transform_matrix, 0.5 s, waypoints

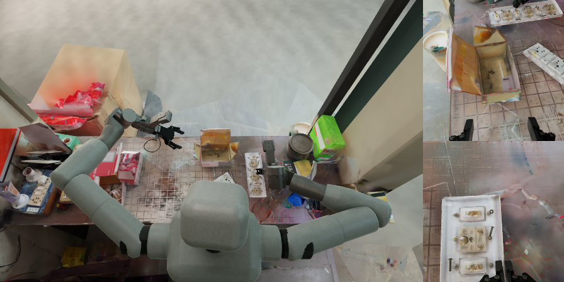R 374 -227 73, 50 2 -87, 4 -100 0, 2. L 471 165 176, -4 -79 -62, -100 7 -3, 69. Camera -122 2 1182, 51 2 -86, 2 -100 0
right matrix: 0.867 0.040 0.497 0.374 0.033 -0.999 0.024 -0.227 0.498 -0.004 -0.867 0.073; gripper: 0.002
left matrix: -0.064 -0.997 -0.035 0.471 -0.614 0.067 -0.787 0.165 0.787 -0.029 -0.616 0.176; gripper: 0.069

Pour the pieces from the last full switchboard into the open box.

right matrix: 0.804 0.392 0.448 0.404 0.341 -0.920 0.193 -0.249 0.488 -0.003 -0.873 0.106; gripper: 0.000
left matrix: -0.065 -0.997 -0.035 0.471 -0.614 0.068 -0.787 0.165 0.787 -0.030 -0.616 0.176; gripper: 0.070
